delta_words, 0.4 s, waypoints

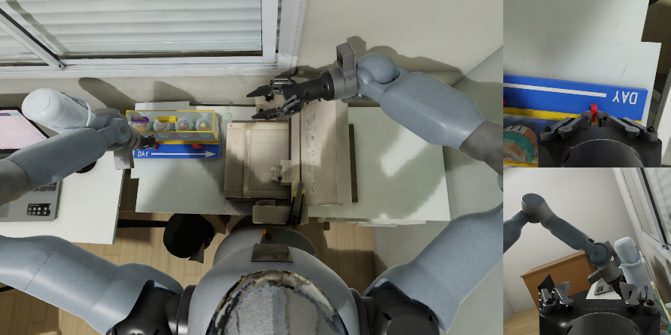R -28 641 299, -97 6 -23, -19 38 91, 73. L -392 961 301, 0 98 19, -100 2 -9, 9. Camera 1002, -4 97 22, 100 5 0

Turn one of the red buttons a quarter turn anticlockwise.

R right 0 tipaway 0 open 1 L left 1 away 2 cw 1 open 15
